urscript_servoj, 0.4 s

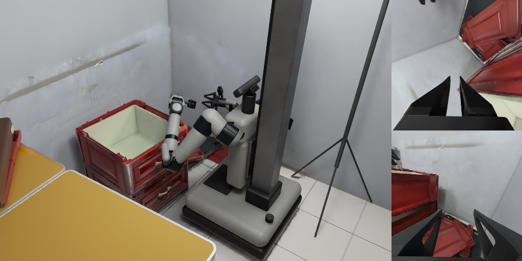R joints 40 58 38 -127 53 -10 -25, 447 -339 424, 91 40 8, 39 -91 15, 64. L joints -28 32 -33 -135 -56 -2 -69, 476 -77 510, 57 -54 -62, -21 63 -75, 19. Camera -600 1236 1483, 48 -67 -56, -82 -58 0
servoj([0.6909, 1.0039, 0.6603, -2.2202, 0.9219, -0.1795, -0.4308]) # right
rq_move(73) # right
servoj([-0.4889, 0.5509, -0.5839, -2.3639, -0.9812, -0.0287, -1.2055]) # left
rq_move(201) # left

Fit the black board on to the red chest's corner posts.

servoj([0.6892, 0.7515, 0.4269, -2.1746, 1.2174, -0.0377, -0.2856]) # right
rq_move(70) # right
servoj([-0.4444, 0.2072, -1.0181, -2.1591, -1.4183, 0.5082, -1.4652]) # left
rq_move(197) # left
